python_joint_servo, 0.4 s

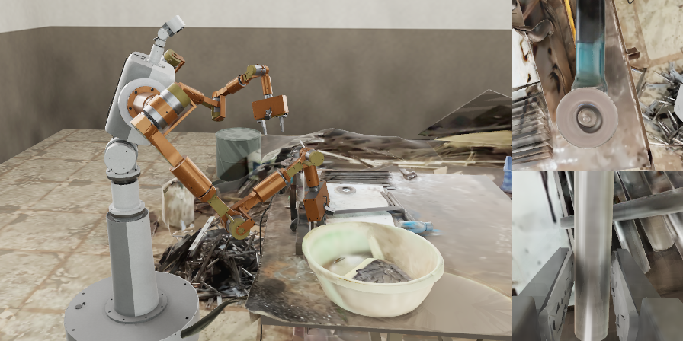R joints 152 -86 -84 -83 -1 108 39, 710 -296 67, 23 -8 -97, -49 -87 -5, 15. L joints 19 50 -63 -102 -74 97 67, 659 344 252, 9 -39 -92, -81 50 -29, 77. Base. Head -5 54. Camera 215 -1795 856, 16 93 -34, 99 -17 0
right.servo_j([2.647, -1.505, -1.464, -1.454, -0.021, 1.888, 0.685])
right.gripper.move(0.015)
left.servo_j([0.325, 0.876, -1.092, -1.788, -1.300, 1.690, 1.162])
left.gripper.move(0.077)
base.move(0.000, 0.000, 0.000)
head.move(-0.080, 0.949)

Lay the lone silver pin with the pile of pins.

right.servo_j([2.631, -1.508, -1.463, -1.421, -0.022, 1.846, 0.693])
right.gripper.move(0.000)
left.gripper.move(0.076)
head.move(-0.079, 0.947)
